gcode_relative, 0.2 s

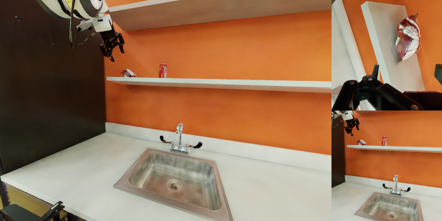R 593 141 619, 77 17 -62, 64 -26 72, 87. Camera 18 -328 420, 95 26 -16, 27 -96 5

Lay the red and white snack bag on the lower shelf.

M2
